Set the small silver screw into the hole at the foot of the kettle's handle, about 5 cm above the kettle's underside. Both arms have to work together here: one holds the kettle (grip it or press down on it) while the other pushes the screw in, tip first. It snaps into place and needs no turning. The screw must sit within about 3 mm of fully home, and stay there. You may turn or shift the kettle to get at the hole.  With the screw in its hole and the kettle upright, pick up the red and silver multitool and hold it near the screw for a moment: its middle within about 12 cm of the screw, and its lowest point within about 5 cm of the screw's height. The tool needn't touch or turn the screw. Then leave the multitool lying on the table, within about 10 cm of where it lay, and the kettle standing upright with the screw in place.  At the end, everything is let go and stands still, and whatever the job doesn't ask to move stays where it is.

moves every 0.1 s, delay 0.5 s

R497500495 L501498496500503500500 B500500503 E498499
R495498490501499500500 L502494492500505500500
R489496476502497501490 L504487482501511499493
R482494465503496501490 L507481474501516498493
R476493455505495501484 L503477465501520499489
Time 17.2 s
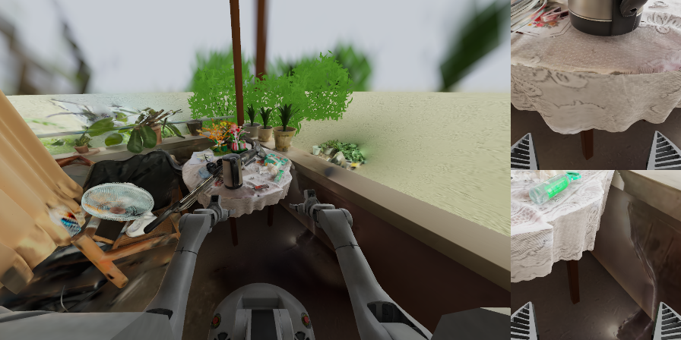C531 R567658412505561579600496497119e551605263 L450665409503564577600499497119e435605262 E500530

R473492449505495502489 L504473461502523499492
R474493445504495502485 L504472459502524500488
R473492446505495502489 L505471460502524500492
R473492446505494502484 L506471461502524499489
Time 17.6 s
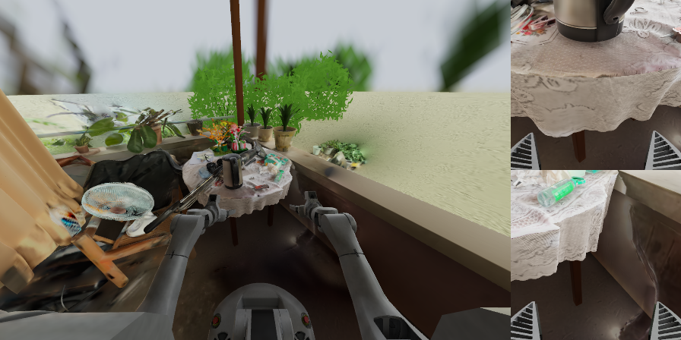C531 R564655405502558581600496500108e551606252 L453658403516563576598497482112e426604257 E500530

R473493445505494501489 L506471461502524499493
R473492445505495501484 L507471460502524499488
R475492445504495501489 L507472460502525499492
R477492446504495501484 L507473461502524499489
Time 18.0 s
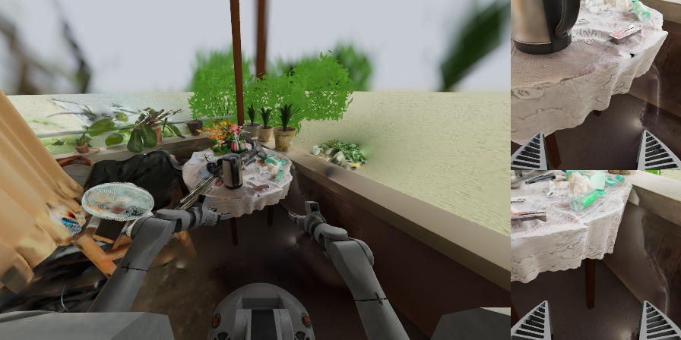C531 R555651388497552585600498505087e551606232 L456648389539560570589495454096e408597249 E500530

R476492446505495501489 L506471462503524499493
R475491445505495501485 L506470461503524499488
R475491445504495501490 L505470463502524499492e477462513
R475491446504495501484 L506468464502524499488e478459517
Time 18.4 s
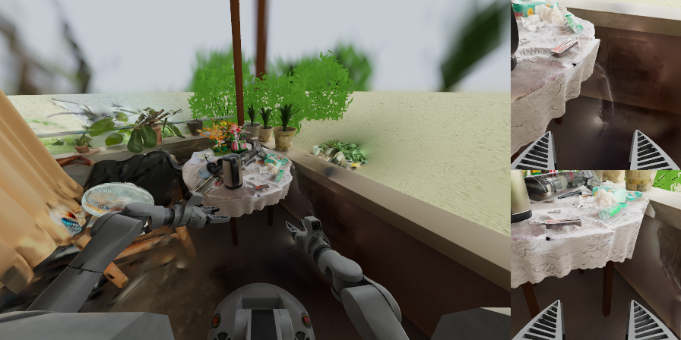C531 R544646367489545589599500513063e552599207 L460634373563556553567495426079e393585245 E500530

R475490446505495501489 L503469464503524500492
R478493451504495501487 L504471468503521499491
R480494456503496501492 L502475473503518499495
R485496469502497501494 L499483482502513501495e491452518
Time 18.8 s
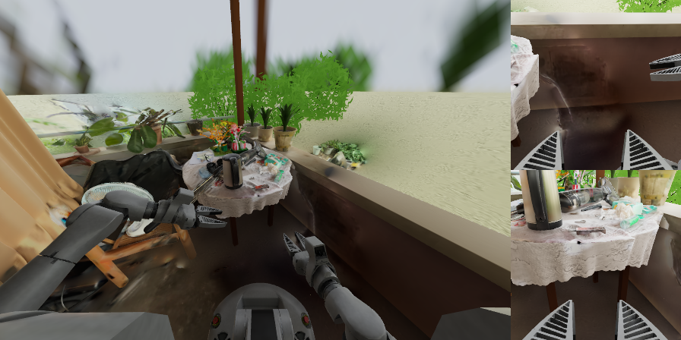C531 R532640344481536591598500520038e556583185 L464620354582552526533496406061e384572248 E500530

R490499479501498501500 L497489491502508502500e496467513
R495499490 L497493498502503501500
R497500496 L498496502
R498500499 L500499502
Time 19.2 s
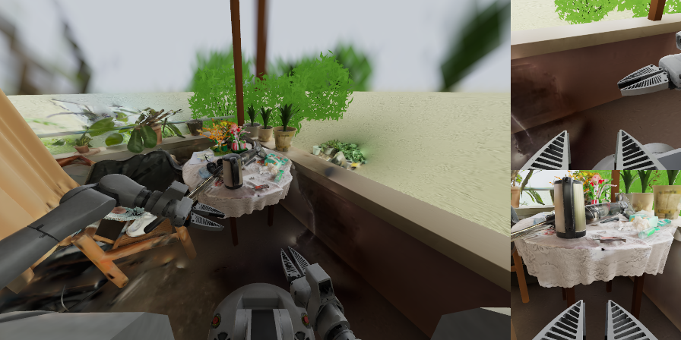C531 R523635326475529592596500526017e559570174 L467609339587549501502498400046e378556255 E500530

R498500499
R498500499
hold
hold
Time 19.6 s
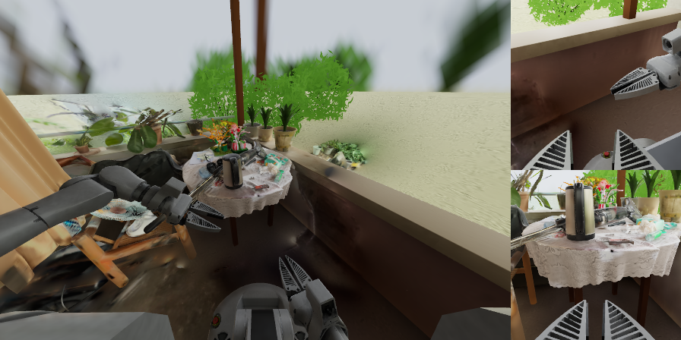C531 R521635321473528592596500528015e560566171 L467606337586550495495499400044e376546259 E500530

hold
hold
hold
B505499502
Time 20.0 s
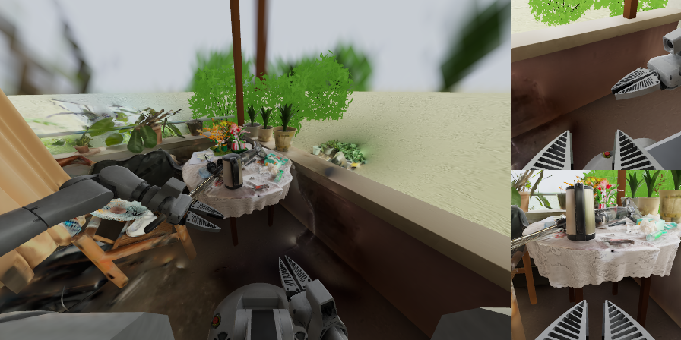C531 R521635321473528592596500528015e561565172 L467606337586550496495500400044e376546259 E500530

B510498505
B515497507
B519496508
B520495509
B521495509
B521494509
B521494509
B521494509
B521494509
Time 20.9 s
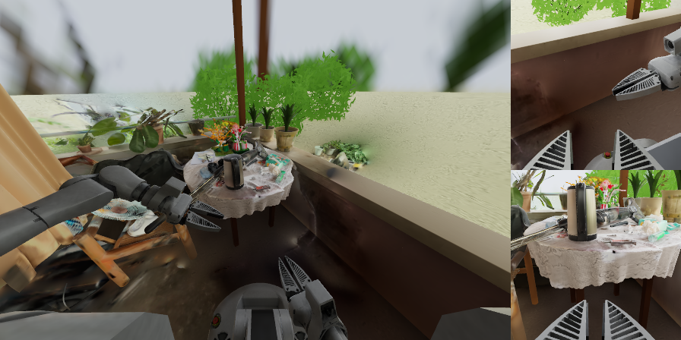C530 R523632322472528592596500530015e565563174 L469603338587550497497500400044e379543258 E500530

B521494509
B521494509
B521494509
B521494509
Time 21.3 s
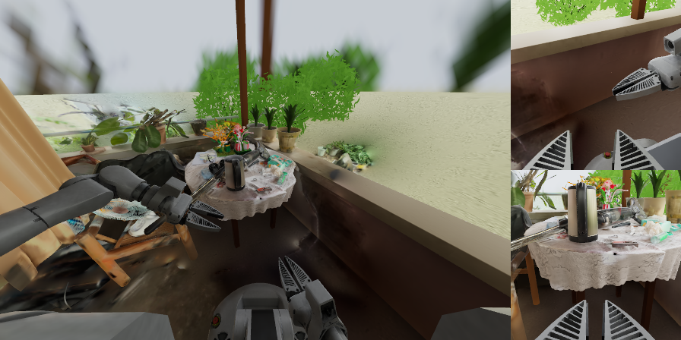C530 R523634323471528591595500530015e566564174 L469605338587550498497500400044e380544258 E500530

B521494509
B521494509
B521494509
B521494509
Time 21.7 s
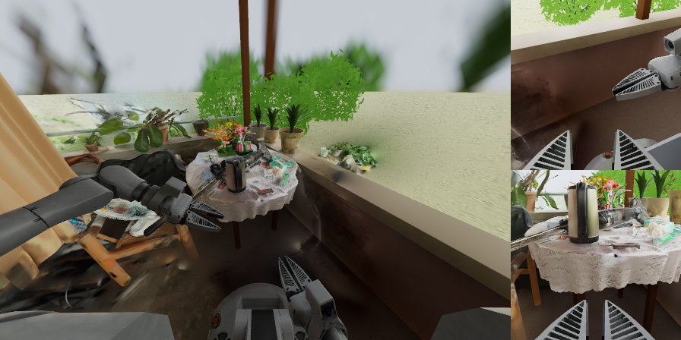C530 R522628319472528592596500529015e563559171 L468599336587550497496500400044e378539256 E500530

B521494509
B521494509
B522495509
B522495509
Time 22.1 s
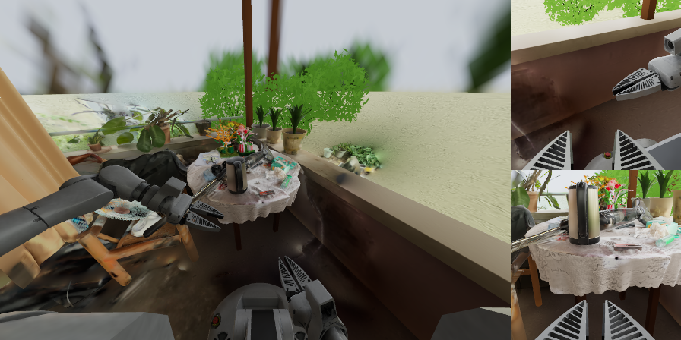C530 R525634321471528591595500530015e568564173 L470605337587550498498500400044e381544256 E500530

B522494509
B521494508
B521494508
B521494509
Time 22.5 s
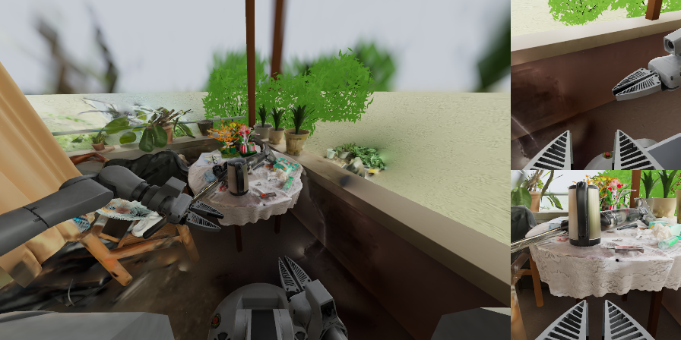C529 R523635321472528592596500530015e566566173 L469607337587550497497500400044e380546257 E500530

B521494509
B521494509
B521494509
B521494509
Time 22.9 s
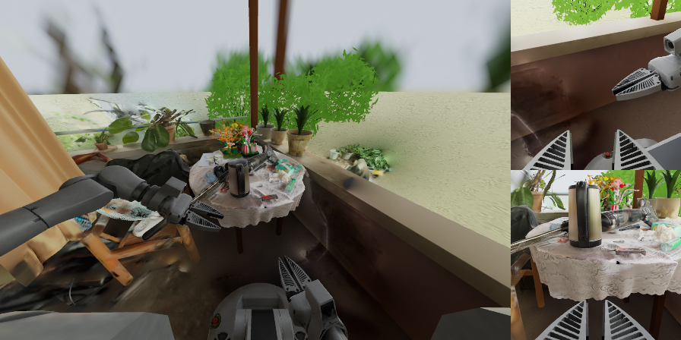C529 R523631324471528591595500530015e566561176 L468602340587550498498500400044e379542259 E500530

B521494509
B521494509
B521494509
B521494509
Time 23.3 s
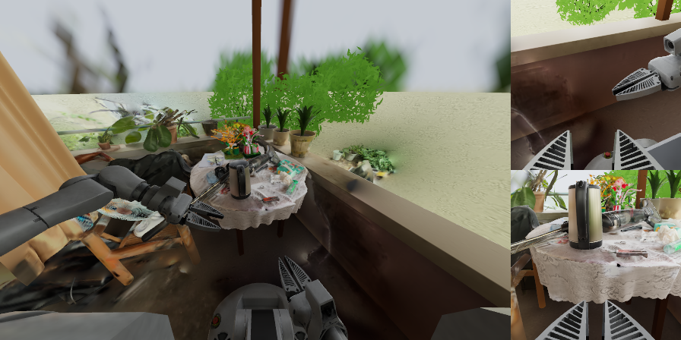C530 R524634324471528591595500530015e567565175 L470605339587550498498500400044e381545258 E500530

B521494509
B521494509
B521494509
B521494509
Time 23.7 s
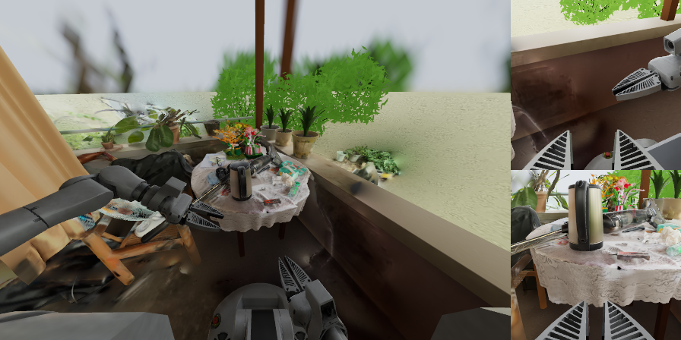C530 R525637323472528592596500529015e566567175 L470608339587550497496500400044e380548260 E500530

B521494509
B521494509
B521494509
B521494508
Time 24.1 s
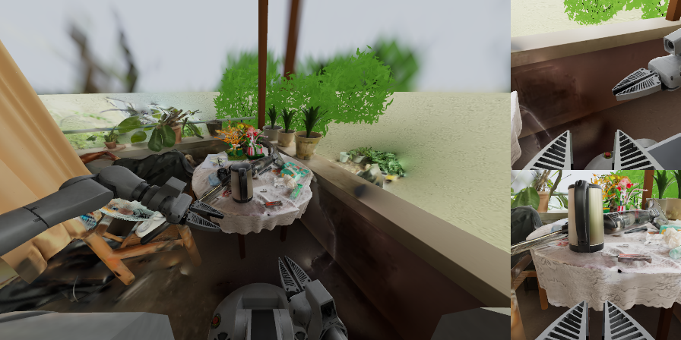C530 R524634320472528592596500529015e565564171 L469605336587550497497500400044e380545256 E500530

B521494508
B521494509
B521494509
B521494509
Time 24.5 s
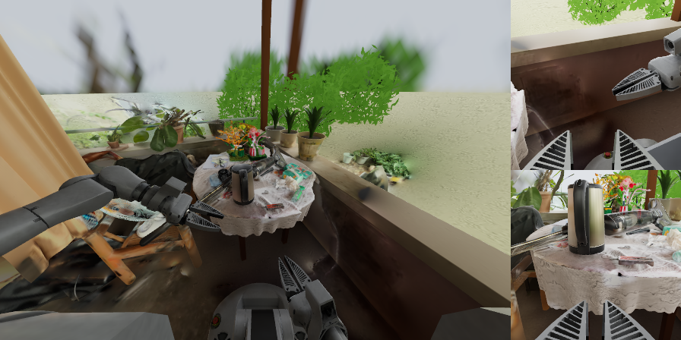C529 R524633324472528592596500529015e566563175 L469604340587550497497500400044e380544260 E500530

B521494509
B521494509
B521494509
B521494509
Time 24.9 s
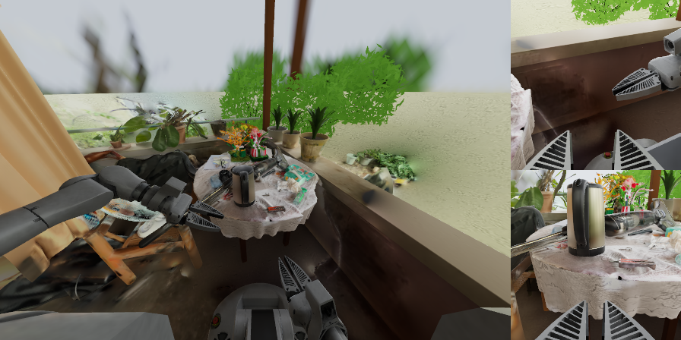C530 R519631321472528592596500530015e561561173 L465602337587550497497500400044e376542257 E500530

B521494509
B521494509
B521494509
B520494508
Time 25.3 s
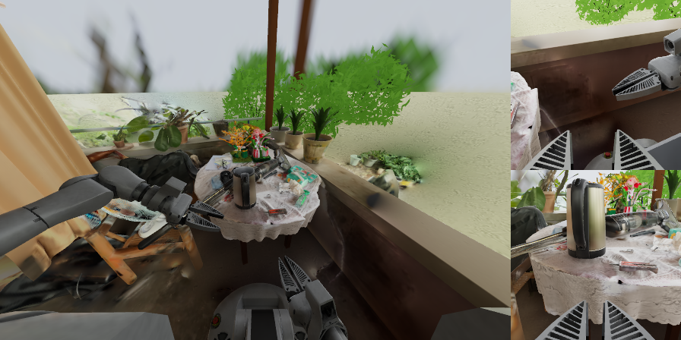C529 R524632322471528591595500530015e567562174 L470603337587550498497500400044e381543257 E500530

B520494508
B520495509
B521495509
B521495509
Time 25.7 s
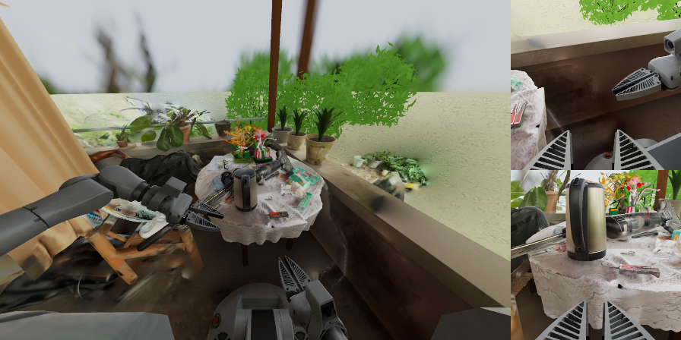C530 R523633322472528592596500529015e564563173 L468604338587550497497500400044e378544258 E500530

B521495509
B521495509
B521495509
B521495509
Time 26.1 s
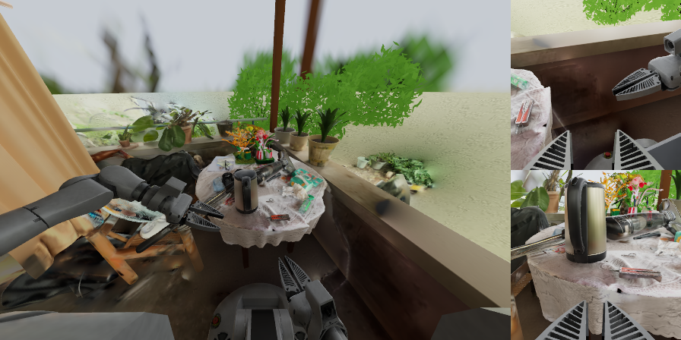C530 R523633319472528592596500529015e565564171 L468604335587550497497500400044e379544255 E500530

B522496509
B522496509
B522496509
B522497509
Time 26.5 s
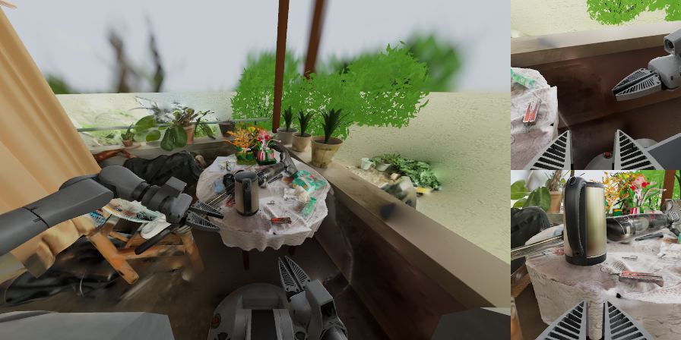C530 R522633322471528591595500530015e565563174 L467604338587550498498500400044e379544257 E500530

B522497509
B521497509
B521497508
B521497508
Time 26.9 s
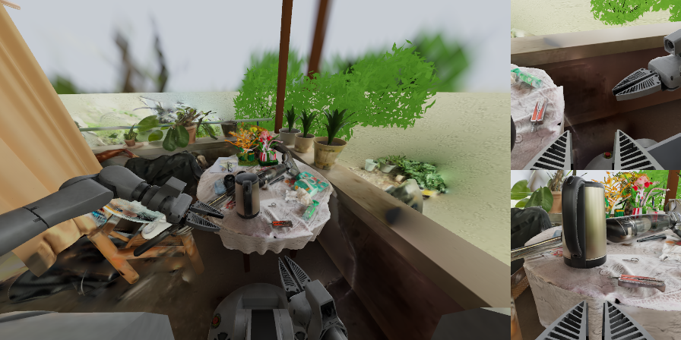C529 R524631321472528592596500529015e565562173 L470602337587550497497500400044e380542257 E500530

B522497509
B522497509
B522497509
B522497509
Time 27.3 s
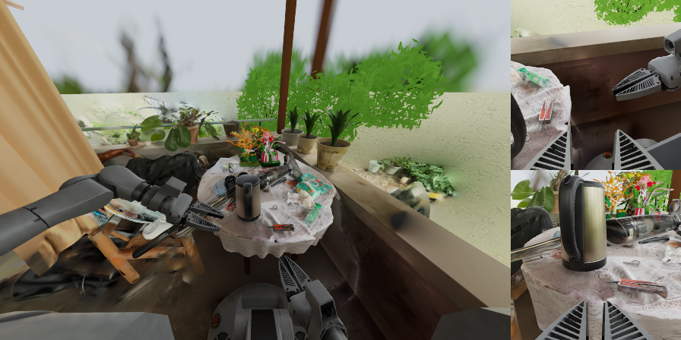C530 R525634321472528592596500530015e567565173 L471606337587550497497500400044e381545256 E500530

B522497509
B522497509
B522497509
B522497509
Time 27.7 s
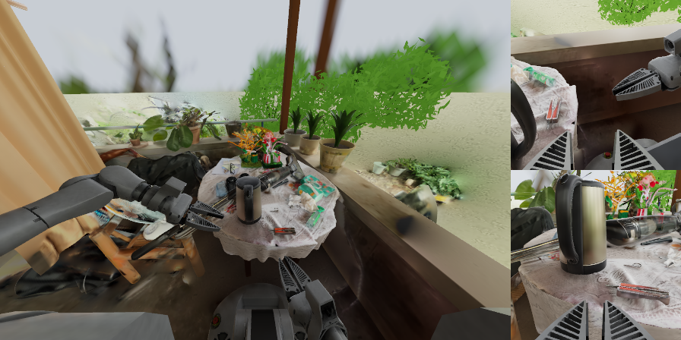C529 R524632323471528591595500531015e568562175 L469603338587550498498500400044e381543257 E500530

B521497509
B521497509
B521497508
B522497509
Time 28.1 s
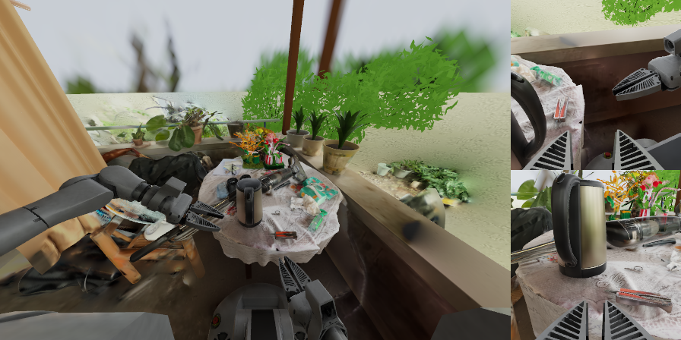C530 R523633321471528591595500530015e565563172 L468604336587550498498500400044e379544256 E500530

B522497509
B522497509
B522497509
B522497509
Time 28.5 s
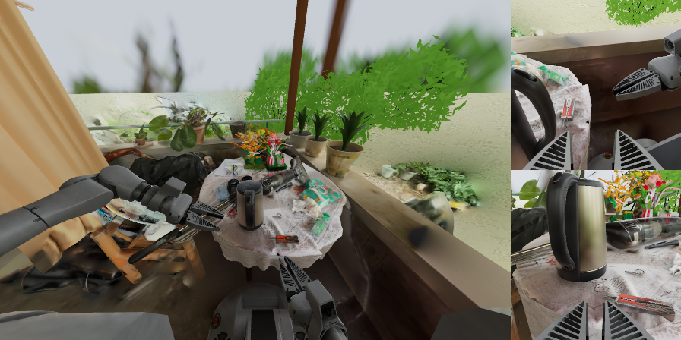C530 R523635322472528592596500529015e565565173 L468606338587550497497500400044e379545257 E500530

B522497509
B522497509
B522497509
B522497509
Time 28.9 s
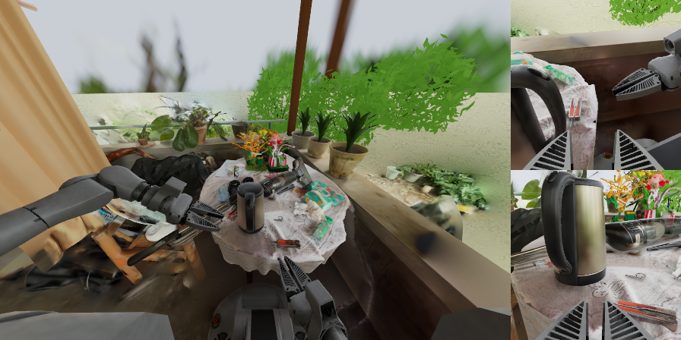C530 R522634323472528592596500529015e564564175 L468605339587550497497500400044e378545259 E500530

B522497509
B522497509
B522497508
B521497508
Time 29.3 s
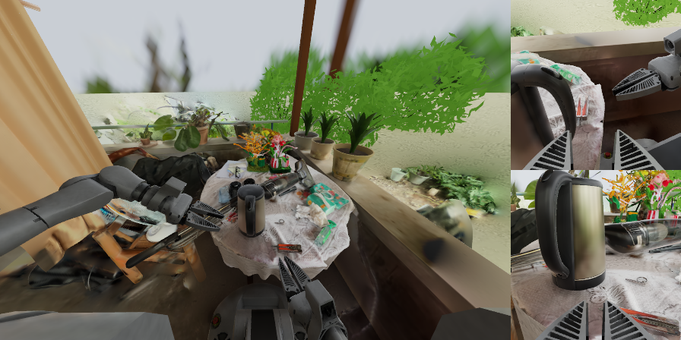C530 R524634321472528592596500529015e566565172 L470605337587550497497500400044e380545257 E500530

B521497509
B517498506
B512498504
B508499502
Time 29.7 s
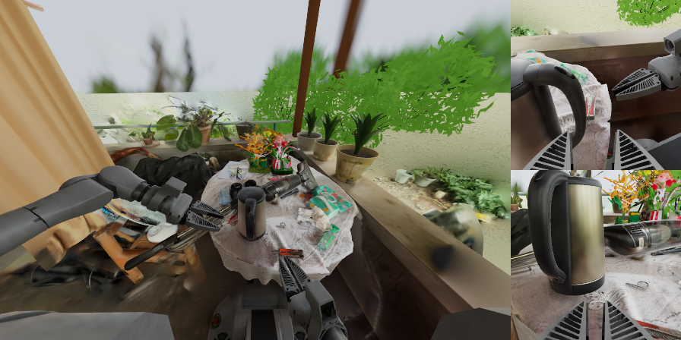C530 R525635322471528591595500530015e569565174 L471606337587550498498500400044e382546256 E500530

hold
hold
hold
hold
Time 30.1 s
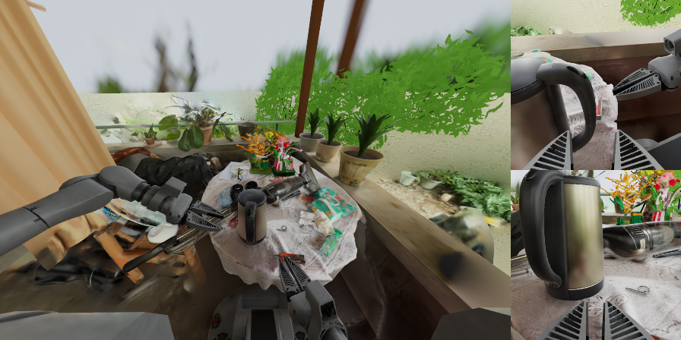C530 R523634324472528592596500529015e565565176 L469606341587550497497500400044e379545261 E500530

hold
L512507499
L522513499500501500500
L522514499
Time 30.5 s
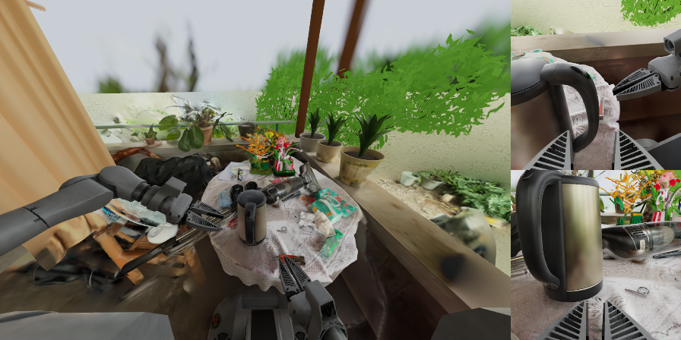C530 R522632320472528592596500530015e564562171 L467603335587550497497500400044e378544255 E500530

L512505502
L510505501e501498506
L511508500e501498507
L511504500
L509503500501501500500
L507505500
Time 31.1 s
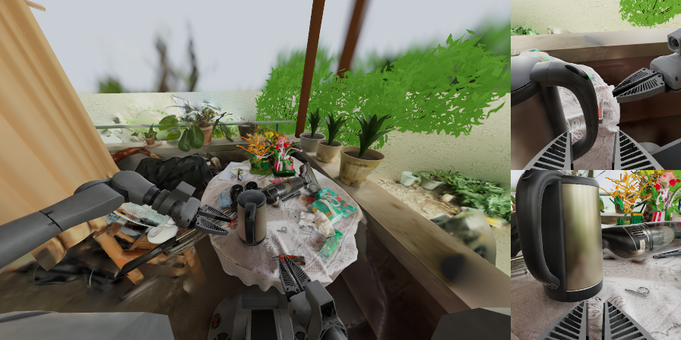C530 R521632319472528592596500530015e564562171 L474607335587549497496500400044e379546257 E500530

L506504501
L505504500
L504504500e500497505
L504504500e500496505
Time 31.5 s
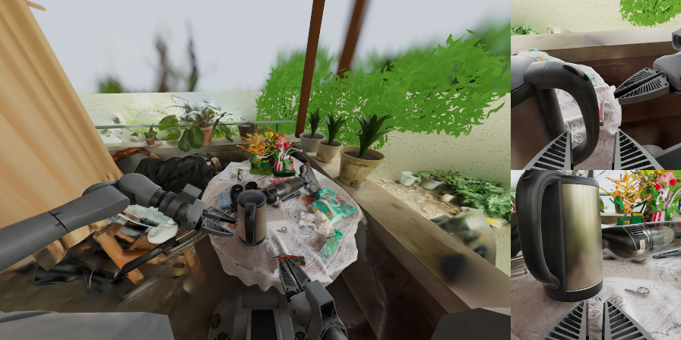C530 R521632319472528592596500530015e564562171 L478610335587550496496500400044e379546258 E500530

L504501501
L504500500
L502500500
hold
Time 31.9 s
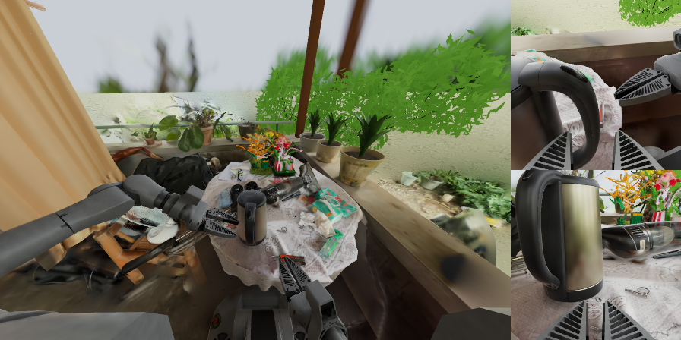C530 R521632319472528592596500530015e564562171 L481612334587550496496500400044e379548259 E500530

hold
hold
L510505500500501500500
L517509500
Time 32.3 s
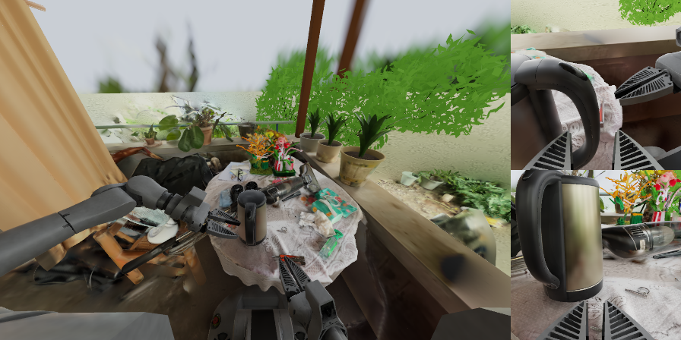C530 R521632319472528592596500530015e564562171 L482612335587550496496500400044e379548260 E500530

L513505502
L510504502
L511506501
L511506500
L506504500e500497506
L505503500e500495506
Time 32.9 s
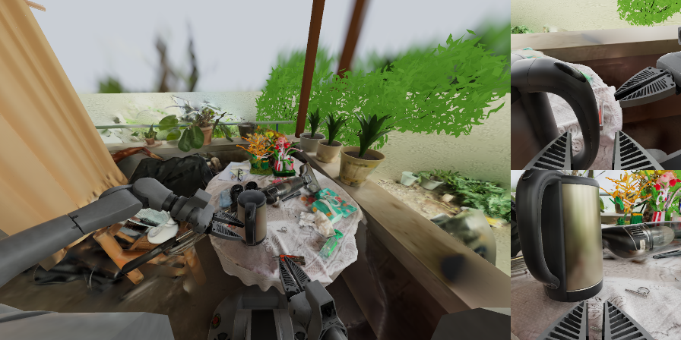C530 R521632319472528592596500530015e564562171 L487614334587549495495500400044e380550262 E500530

L504500502
L505500501
L505502500
L505503500
